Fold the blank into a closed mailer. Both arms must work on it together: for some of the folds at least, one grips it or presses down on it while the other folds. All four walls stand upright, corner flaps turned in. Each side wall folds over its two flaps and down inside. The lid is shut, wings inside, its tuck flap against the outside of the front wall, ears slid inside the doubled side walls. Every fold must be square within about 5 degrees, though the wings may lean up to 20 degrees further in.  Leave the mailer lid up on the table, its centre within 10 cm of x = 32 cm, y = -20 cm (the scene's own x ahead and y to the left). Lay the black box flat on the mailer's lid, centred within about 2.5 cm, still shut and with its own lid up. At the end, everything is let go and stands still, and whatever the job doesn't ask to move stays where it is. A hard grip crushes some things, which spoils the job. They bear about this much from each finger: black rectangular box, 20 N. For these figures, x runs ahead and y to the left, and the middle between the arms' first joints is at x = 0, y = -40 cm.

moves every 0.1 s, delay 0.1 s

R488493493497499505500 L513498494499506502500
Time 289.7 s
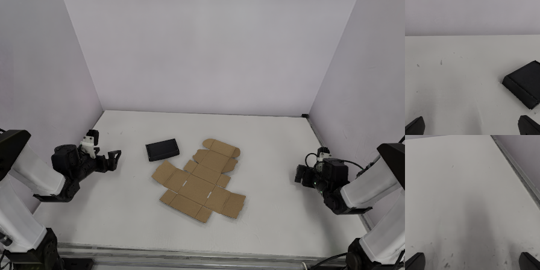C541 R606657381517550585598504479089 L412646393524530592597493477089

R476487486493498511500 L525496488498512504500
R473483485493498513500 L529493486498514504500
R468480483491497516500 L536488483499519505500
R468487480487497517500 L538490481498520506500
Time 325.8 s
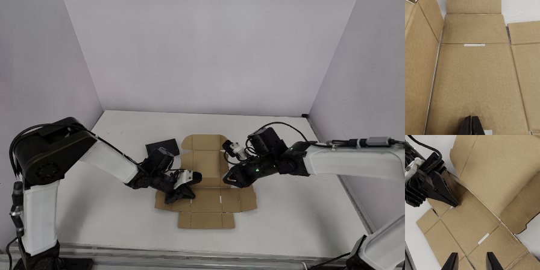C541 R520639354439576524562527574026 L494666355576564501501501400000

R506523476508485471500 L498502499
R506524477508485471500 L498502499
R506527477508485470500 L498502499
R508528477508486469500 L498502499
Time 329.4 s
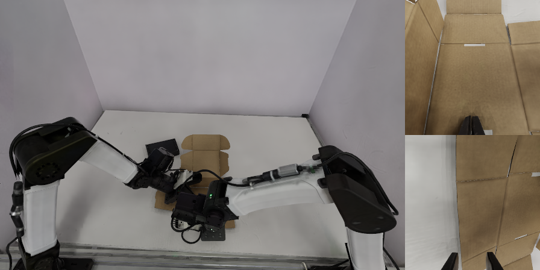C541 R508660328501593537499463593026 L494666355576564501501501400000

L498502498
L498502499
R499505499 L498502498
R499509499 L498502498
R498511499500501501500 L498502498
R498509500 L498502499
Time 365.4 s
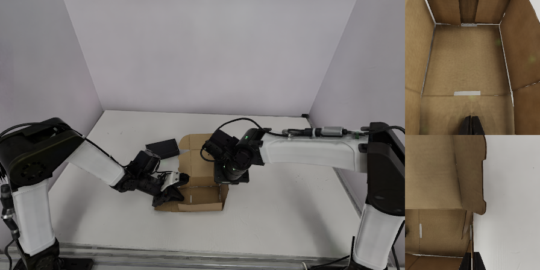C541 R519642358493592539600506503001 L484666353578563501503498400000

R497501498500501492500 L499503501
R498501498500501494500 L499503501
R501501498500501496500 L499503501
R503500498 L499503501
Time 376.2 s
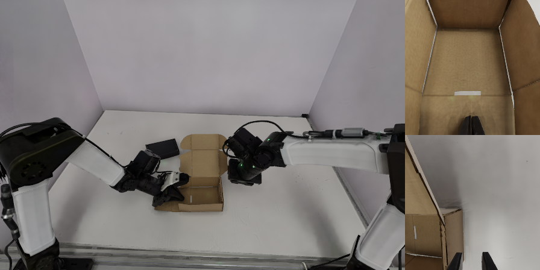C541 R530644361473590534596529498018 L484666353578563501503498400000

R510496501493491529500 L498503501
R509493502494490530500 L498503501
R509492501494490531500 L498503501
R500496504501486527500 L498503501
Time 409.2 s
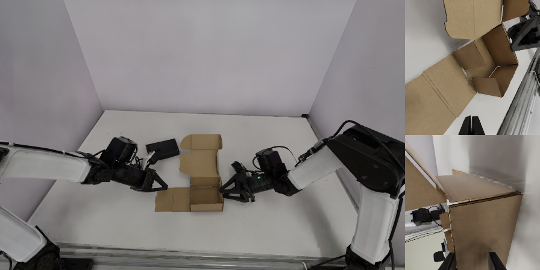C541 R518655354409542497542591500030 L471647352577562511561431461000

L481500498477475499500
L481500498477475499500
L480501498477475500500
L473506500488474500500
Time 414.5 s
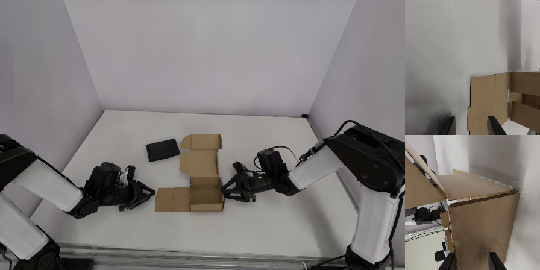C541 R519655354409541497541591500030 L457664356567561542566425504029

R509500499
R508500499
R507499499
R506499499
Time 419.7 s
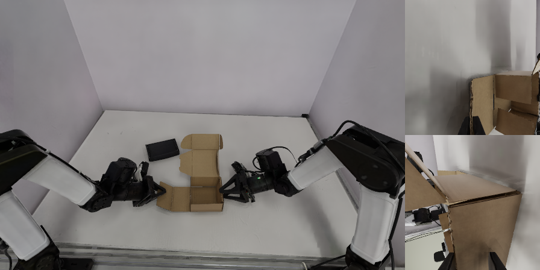C541 R518655354409541497541591500030 L468661357569560540565424501001

R498499501 L500496499500500505500
R498499501 L501490499500500510500
R498499501 L503483500500500517500
R498499502 L507479502499500522500
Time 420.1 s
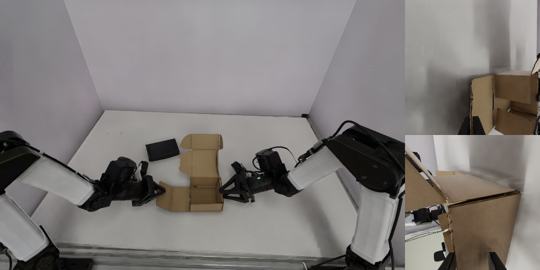C541 R518655353409541497541591500030 L469658357566563541569428502001

R498499502 L510479502499500526500
R498500502 L511479502499500527500
R499500502 L512481500499499528500
R499500502 L513482500499499529500
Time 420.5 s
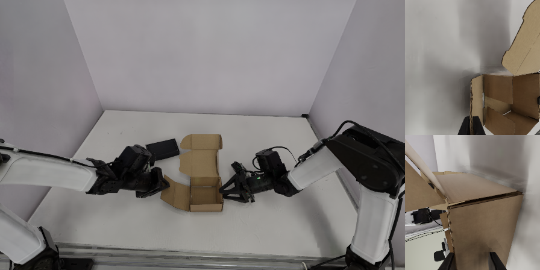C541 R518655353409541497541591500030 L474649358552575540582443500001

R499500502 L512489500498498531500
R499500503 L510495500497497532500
R499500503 L510497499498497532500
R499500503 L509498498498497530500
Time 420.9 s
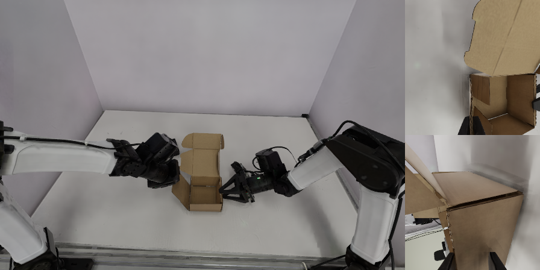C541 R518655353409541497541591500030 L483644358533586540594465498001

R499500503 L503500498499496523500
R499500503 L500501498499496520500
R499500503 L498501498499496518500
R499500503 L503501498499497517500
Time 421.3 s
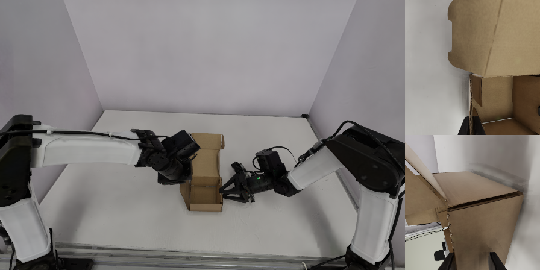C541 R518655353409541497541591500030 L486643358517590540598482498001

R499500502 L504501498499497515500
R499500502 L500501498499497512500
R499500502 L499501498499497511500
R499500502 L500501498500497511500
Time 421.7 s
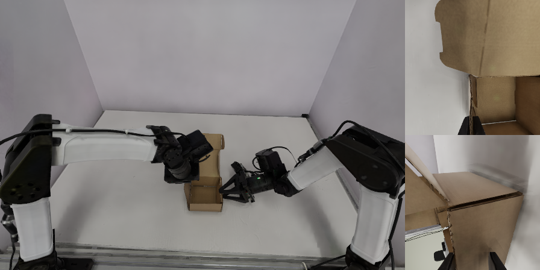C541 R518655353409541497541591500030 L489642358509591540600491498001

R499499502 L504501498500497511500
R499499502 L504501498500497511500
R499499502 L501502498500498509500
R499499502 L497502498500498507500
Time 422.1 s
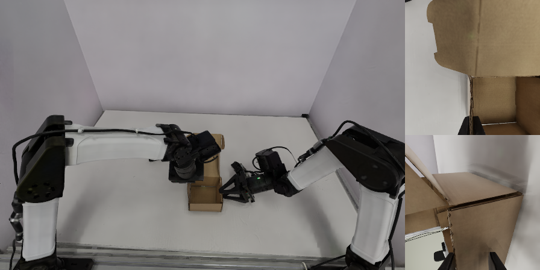C541 R518655353409541497541591500030 L491642358503592539600497498001

R499499502 L495501498500498506500
R499499502 L496501498500498505500
R499499502 L497501498500498505500
R499499502 L498502498500498504500
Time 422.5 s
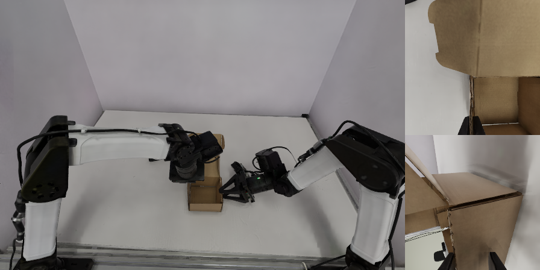C541 R518655353409541497541591500030 L491642358500592539600500499001

R499499502 L498502499500498503500
R499499502 L498502499
R499499502 L498501500
R499499502
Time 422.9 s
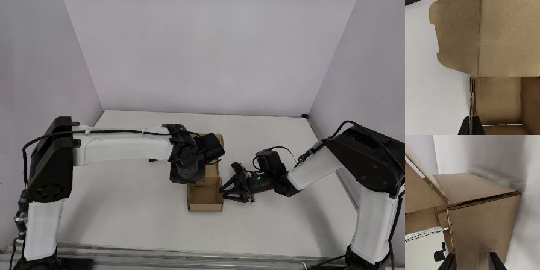C541 R518655353409541497541591500030 L490643358497592540600503500001

R499499502
R499499502
R499499502
R499499502 L501500500500500499516
R499499502 L501500500500500499516
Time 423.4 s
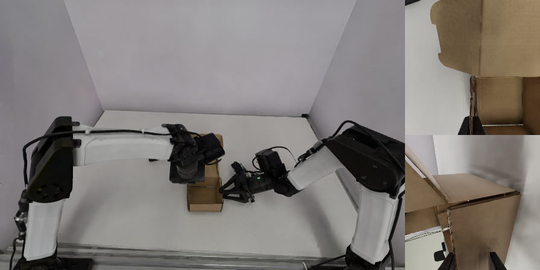C541 R518655353409542497542591500030 L490643358497592539600503501002

R499499502 L501500500500500499513
R499499502
R499499502
R499499502
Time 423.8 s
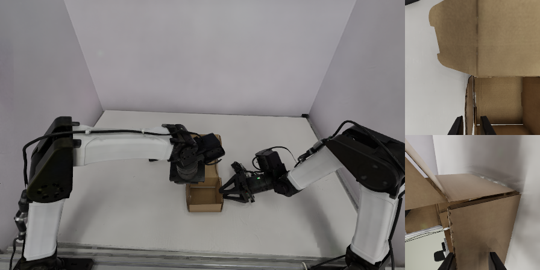C541 R518655353409542497542591500030 L490642358497592539600503500015

R499499502 L500480497
R499499502 L500459494500498499500
R499499502 L500460494
R499499502 L497471494
R499499502 L475492493499499503500
R499499502 L458497494498499504500
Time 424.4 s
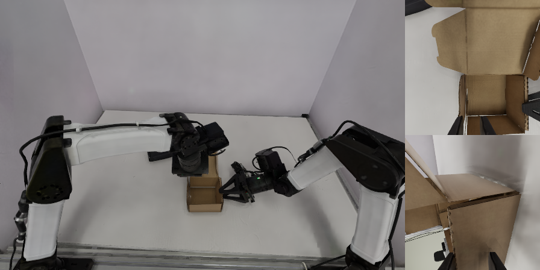C541 R518655353409542497542591500030 L492633357499592540600500501015

R499499502 L453496495
R499499502 L464504500
R499499502 L477517504502499497500
R499499502 L487523504
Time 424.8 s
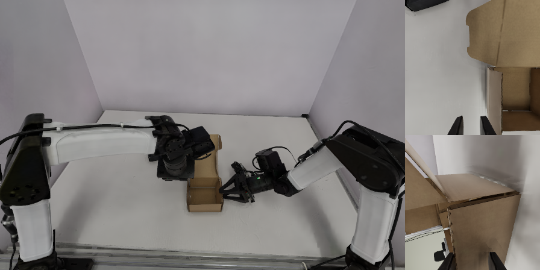C541 R518655353409542497542591500030 L480636354495592539600504502015

R499499502 L494516504501501498532
R499499502 L499502506502501496532
R499499502 L499497506502500497520
R499499502 L495497504
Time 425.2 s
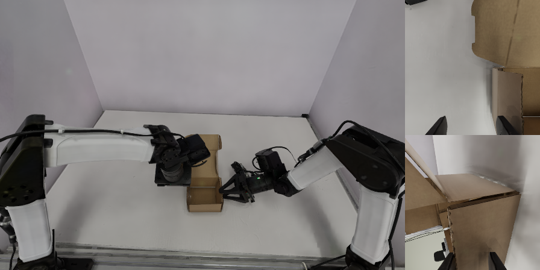C541 R518655353409542497542591500030 L480641355497592540600503502047

R499499502 L494497503
R499499502 L493497503
R499499502 L506500503500500499511
R499499502 L521502503500500499511
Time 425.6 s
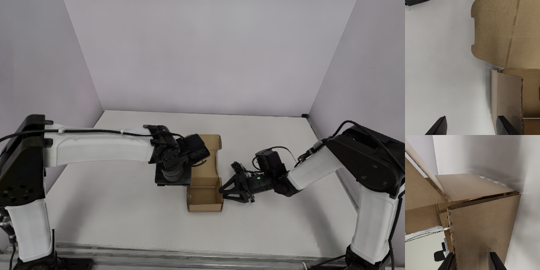C541 R518655353409542497542591500030 L479641355496592540600503502051

R499499502 L532508502500500499507
R499499502 L538515501
R499499502 L532527497
R499499502 L527531495
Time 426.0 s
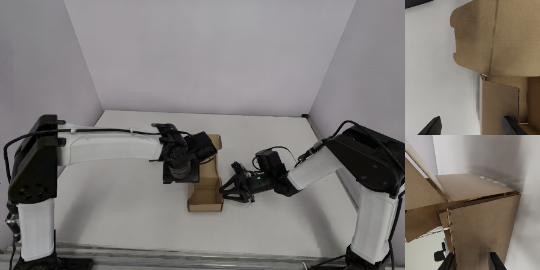C541 R518655353409542497542591500030 L487644357497592540600502502057

R499499502 L522531497
R499499502 L519530499
R499499502 L516522499
R499499502 L512516498
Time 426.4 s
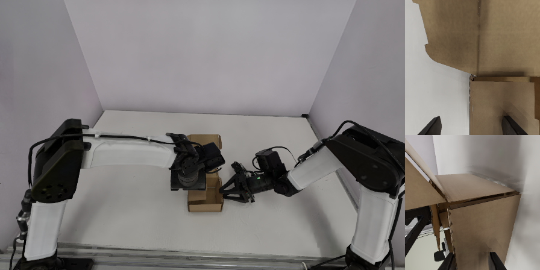C541 R518655353409542497542591500030 L491651357497592540600502502057

R499499502 L507513496
R499499502 L508513496
R499499502 L510514495
R499499502 L509514495
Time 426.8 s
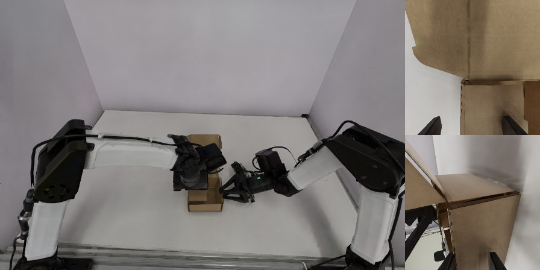C541 R518655353409542497542591500030 L492651357498592540600501503057

R499499502 L509512495
R499499502 L509511497500500501487
R499499502 L509514498501500500487
R499499502 L509514498501500500492
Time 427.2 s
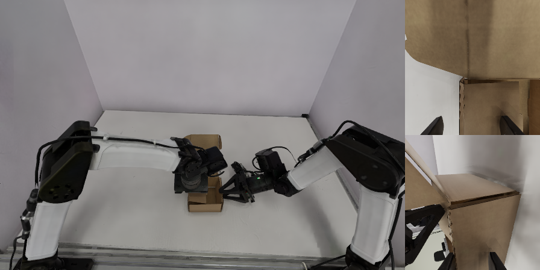C541 R518655353409542497542591500030 L493653357497592539600502502045

R499499502 L506516497
R499499502 L501518496
R499499502 L499518495
R499499502 L496517494499500503500
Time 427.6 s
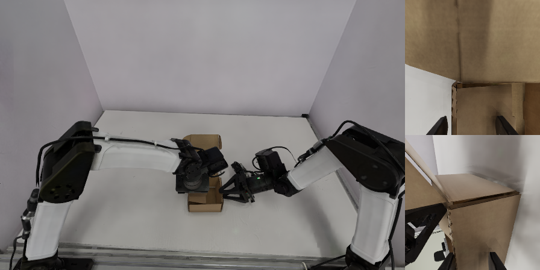C541 R518655353409542497542591500030 L493655357499592540600500502045

R499499502 L495515495
R499499502 L496514495
R499499502 L496511495500500502489
R499499502 L497507496500501501489
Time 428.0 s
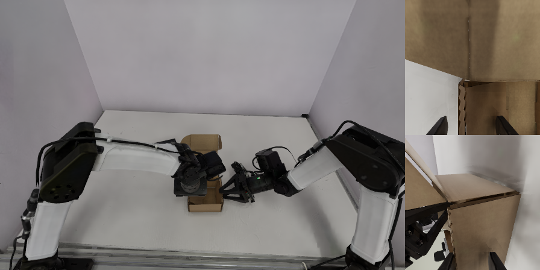C541 R518655353409542497542591500030 L492658357498592540600501502042

R499499502 L497506496500501501481
R499499502 L497504497500501501488
R499499502 L500500498500500500483
R499499502 L501499498501500500490
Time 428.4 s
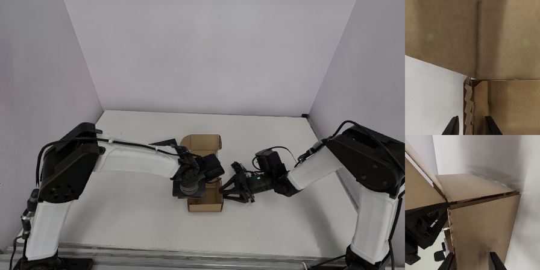C541 R518655353409542497542591500030 L491660356497592539600502502020

R499499502 L501498498501500500493
R499499502 L501498498
R499499502 L500498498
R499499502 L500499498
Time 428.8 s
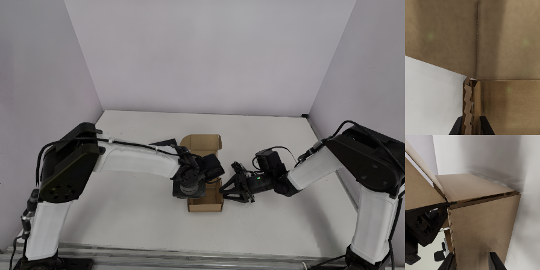C541 R518655353409542497542591500030 L491660356497592539600502502013

R499499502 L500499499500500500495
R499499502 L500498499500500500495
R499499502 L501498500
R499499502 L501498500
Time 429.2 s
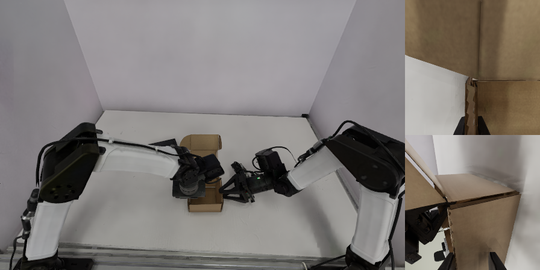C541 R518655353409542497542591500030 L490660356496592540600503502007

R499499502 L501498500
R499499502 L501498500
R499499502 L501498500
R499499502 L501498500
R499499502 L501498500
R499499502
R499499502
R499499502
R499499502 L501498500
R499499502
R499499502
R499499502
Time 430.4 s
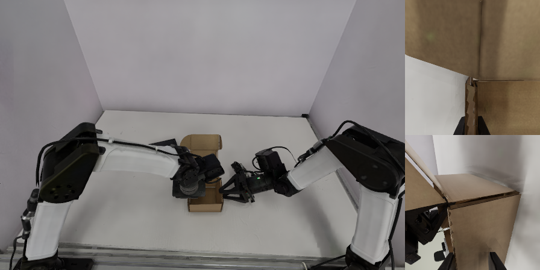C541 R518655353409542497542591500030 L490659356496592539600503502007

R499499502
R499499502
R499499502
R499499502 L500500500500500500511
R499499502 L500500500500500500511
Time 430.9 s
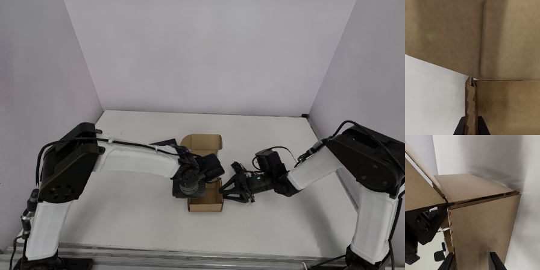C541 R518655353409542497542591500030 L490659356496592539600503502010

R499499502 L501500500500500499507
R499499502
R499499502
R499499502
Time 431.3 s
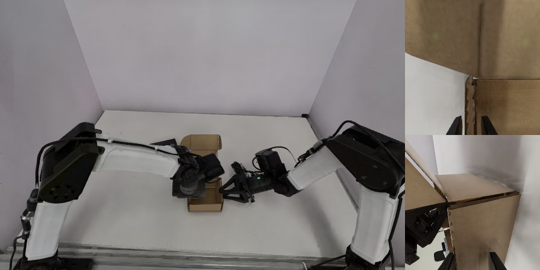C541 R518655353409542497542591500030 L490659356496592539600503502017

R499499502 L500478498
R499499502 L500455496
R499499502 L500456496
R499499502 L499469496
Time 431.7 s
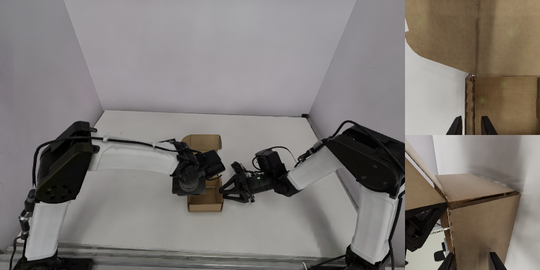C541 R518655353409542497542591500030 L492649356499591541600500502017

R499499502 L496493481499500503500
R499499502 L496510468497500506500
R499499502 L501512457498500505500
R499499502 L502512457499500504500
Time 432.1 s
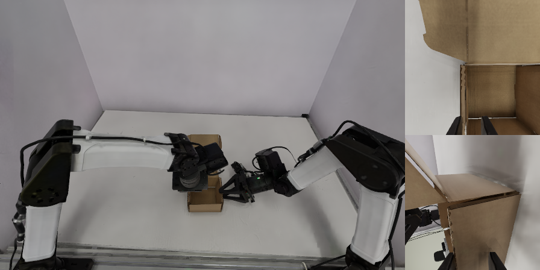C541 R518655353409542497542591500030 L494645349501591540600499501017

R499499502 L497511470499498504500
R499499502 L496514480500497504482
R499499502 L497515486500496503483
R499499502 L498517488501497503493
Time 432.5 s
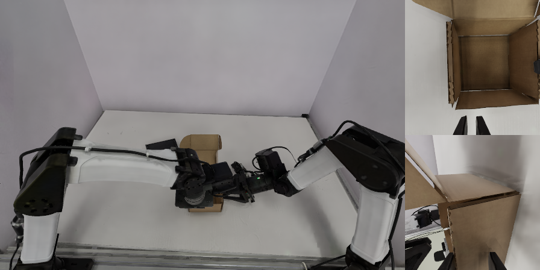C541 R518655353409542497542591500030 L496646340500592540600499501000

R499499502 L497518491500498504500
R499499502 L496522494500499505500
R499499502 L494525500500499505500
R499499502 L494528501500499505500
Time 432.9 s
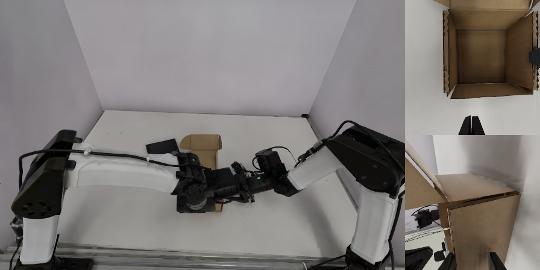C541 R518655353409542497542591500030 L497646337502592540600498501000

R499499502 L494531502500499505500
R499499502 L496531502500499505500
R499499502 L496532503500499505500
R499499502 L496531503500499505500
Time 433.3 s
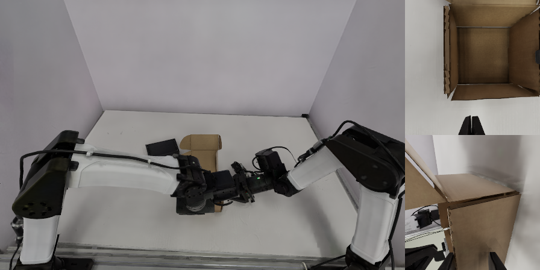C541 R518655353409542497542591500030 L497649336501592540600498502000

R499499502 L495528503500499505500
R499499502 L495524502500500505500
R499499502 L495522502500500505500
R499499502 L494522502500500505500
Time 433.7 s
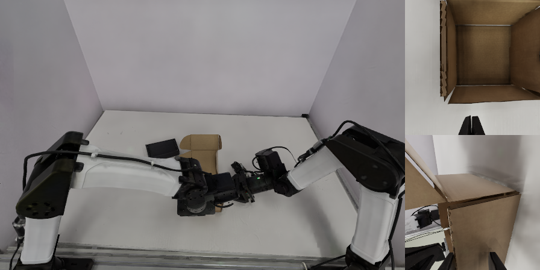C541 R518655353409542497542591500030 L497650337501592540600498502000

R499499502 L494522502500500505500
R499499502 L494520502500500505500
R499499502 L497512501
R499499502 L500503501
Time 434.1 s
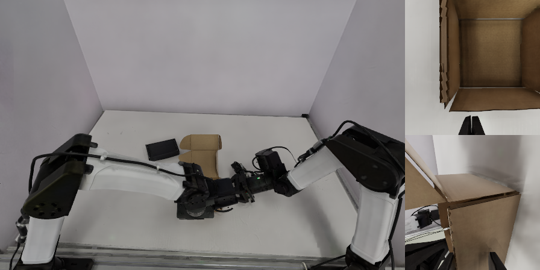C541 R518655353409542497542591500030 L496656336496592540600503502000

R499499502 L501498501
R499499502 L500498501
R499499502 L500498500
R499499502 L500498500
R499499502 L500498500
R499499502
R499499502
R499499502
R499499502
R499499502
R499499502
R499499502
R499499502
R499499502
R499499502
R499499502
R499499502
R499499502 L500498503
R499499502 L500498506
R499499502 L500498508
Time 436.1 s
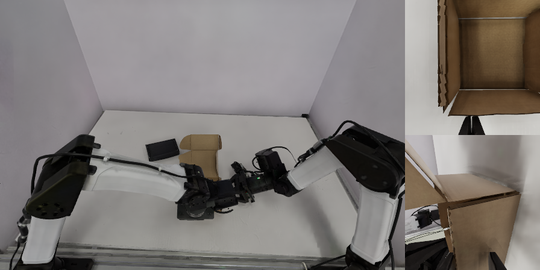C541 R518655353409542497542591500030 L496656337496592540600504501000

R499499502 L500498511
R499499502 L501498510
R499499502 L502498508
R499499502 L503498506
